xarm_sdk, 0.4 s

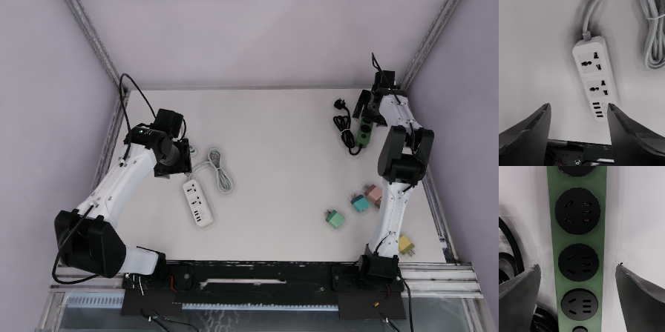R 560 -403 41, 51 -19 -84, -35 -94 0, 69. L 273 250 158, 35 5 -93, 14 -99 -1, 50. Camera -152 10 945, 49 3 -87, 1 -100 -3
right.set_servo_cartesian([560.0, -402.9, 41.0, 179.8, -33.0, -20.3])
right.set_gripper_position(706)
left.set_servo_cartesian([273.2, 250.5, 157.6, -179.6, -21.0, 7.8])
left.set_gripper_position(509)

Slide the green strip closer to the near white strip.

right.set_servo_cartesian([560.2, -401.2, 23.9, 179.7, -31.9, -20.2])
right.set_gripper_position(152)
left.set_servo_cartesian([273.1, 250.5, 157.5, -179.6, -20.9, 7.8])
left.set_gripper_position(497)
